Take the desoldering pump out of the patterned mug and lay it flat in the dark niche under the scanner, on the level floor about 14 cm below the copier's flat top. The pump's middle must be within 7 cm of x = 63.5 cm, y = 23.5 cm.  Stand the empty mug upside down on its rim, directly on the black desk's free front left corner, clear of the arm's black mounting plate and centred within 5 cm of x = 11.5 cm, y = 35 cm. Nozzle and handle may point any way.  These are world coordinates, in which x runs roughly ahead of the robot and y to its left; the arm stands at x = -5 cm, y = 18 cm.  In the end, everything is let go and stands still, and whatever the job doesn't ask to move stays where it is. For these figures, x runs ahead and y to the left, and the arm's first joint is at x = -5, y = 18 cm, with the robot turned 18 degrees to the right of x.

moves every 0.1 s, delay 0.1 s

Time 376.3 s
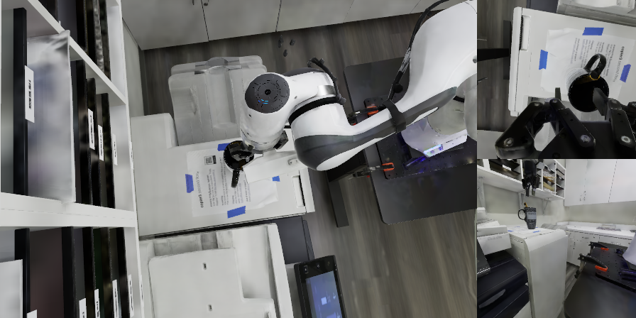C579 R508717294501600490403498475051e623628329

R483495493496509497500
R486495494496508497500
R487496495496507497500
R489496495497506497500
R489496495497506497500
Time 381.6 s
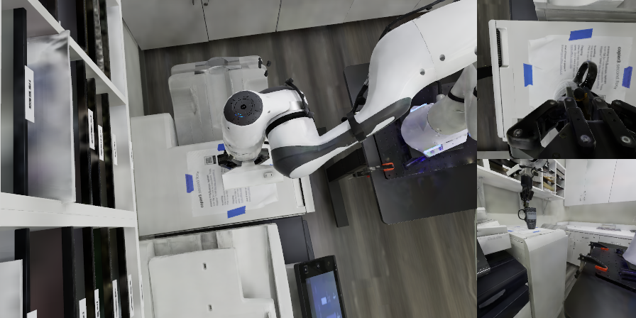C579 R501733289502599485401499486019e612634330

R499501499499500500480
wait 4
R503481498500495499490
R506461497500489499490
R509441497500485499490
R513425497500483499490
R516416498500482499490
R518415498501481499490
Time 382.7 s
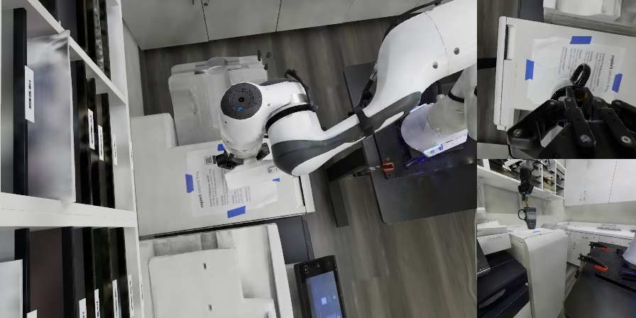C579 R502718288503599485405498469019e614632329

R519416497501480498490
R520418496501479498490
R515441497501485498490
R510463499500492498490
R507482500501496498490
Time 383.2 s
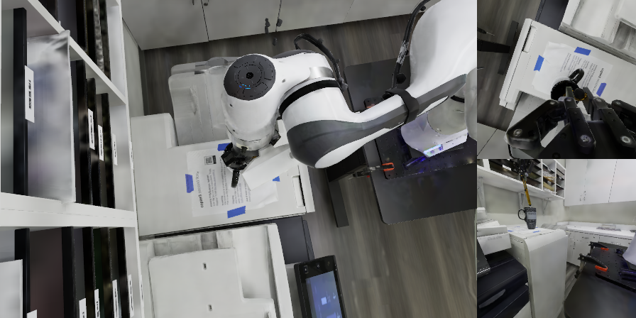C579 R506693287505599486414497449019e618630329

R507492501501498497490
R507494501501499497490
R506494500
R504493500
R502494499
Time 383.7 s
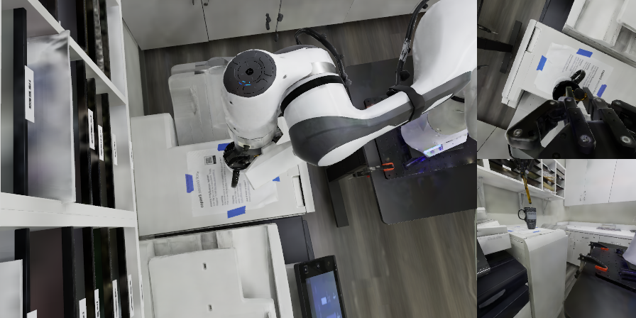C579 R507692287507599486415499448019e618630329

R500497499
hold
hold
hold
hold
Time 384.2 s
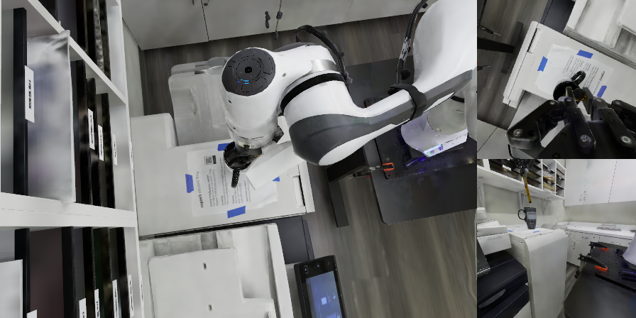C579 R507691287508599486415500447019e617630328

hold
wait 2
R510500489503499502490
R519501478505496503490
R527502469506494504490
R532509466507495506490
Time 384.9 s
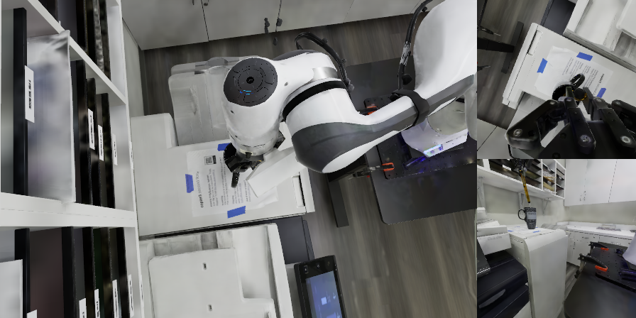C579 R510691281508599488417500445019e619630327

R533515468508497507490
R532521472508498508490
R525519483506499506490
R524520485506499506490
R523522484506499507490
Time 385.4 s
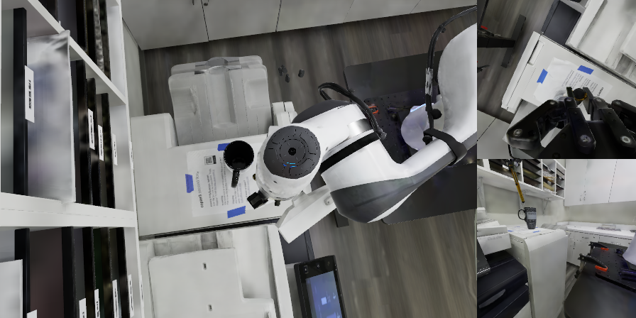C579 R520696267504600496419501441019e625627323

R525524479506499508490
R522520483505500507490
R524521482506499507490
R524521482506499507490
R526524478506499508490
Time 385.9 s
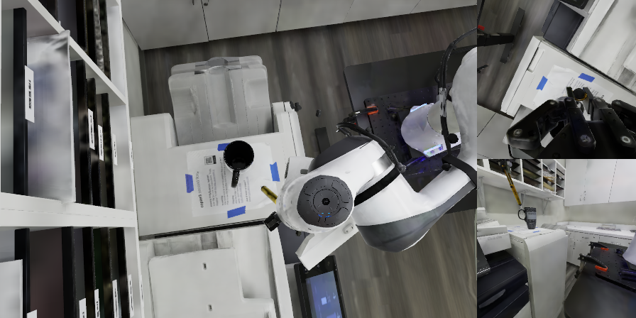C579 R527702257499600503420501440019e628626320

R521520484505499507490
R522522485505498507490
R523523485505497507490
R526527482505496507490
R522522487504497506490
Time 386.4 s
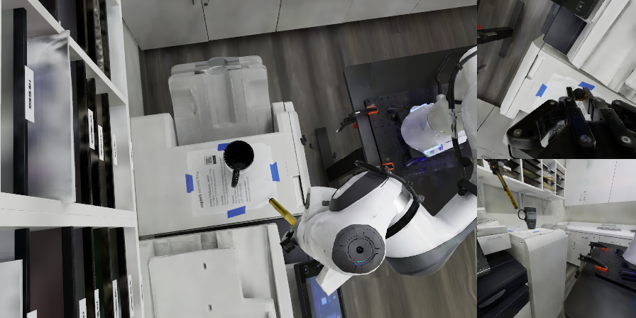C579 R534709248495599509421501438019e630626318

R523524487504496507490
R523526488504495507490
R527531486504493508490
R523526491503494507490
R525528493503493507490
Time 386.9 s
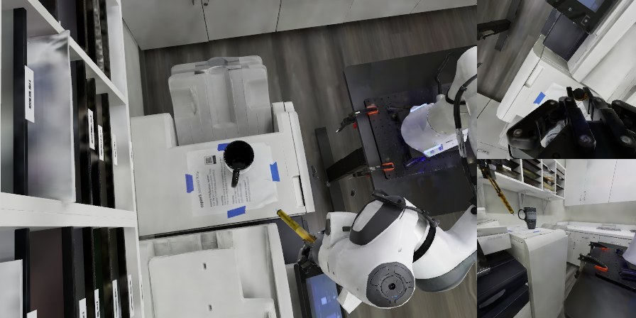C579 R544719239488598514426500433019e632626316

R525530495503492507490
R528534495504490507490
R524527498503492506490
R526529501503490506490
R526532503502488507490
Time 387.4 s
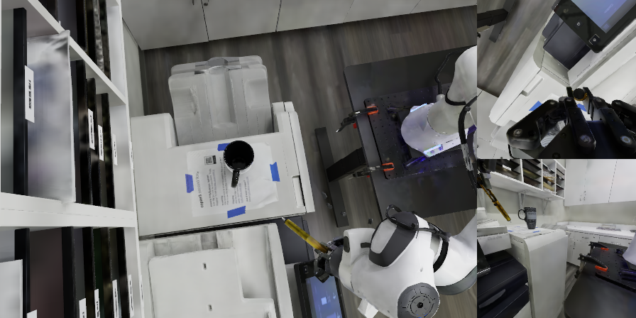C579 R552728234482597517432500427019e634626314

R529537504502486507490
R525530507502489506490
R527530511502488506490
R527531513502486506490
R529535515502483507490
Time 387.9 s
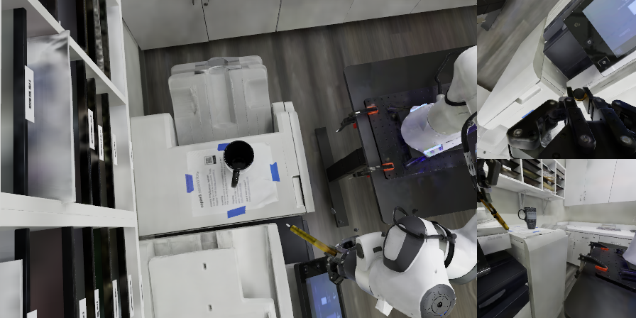C579 R561740232474595516445499416019e635625313

R524527515501487505490
R525529518501487505490
R524531519501485506490
R526534520501483507490
R528540521501482507490
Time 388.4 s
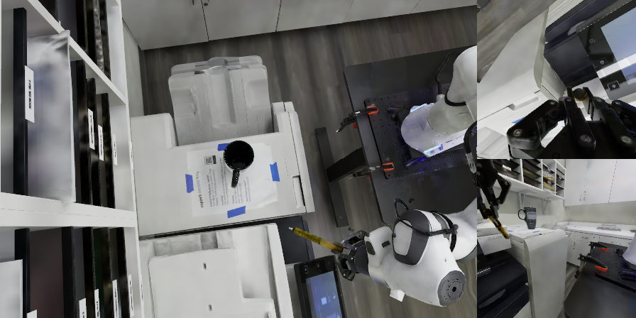C579 R569752234465593513461499408019e637625313

R528543521501482507490
R526541520501483507490
R523545518501483507490
R521549516501482507490
R519547514500484506490
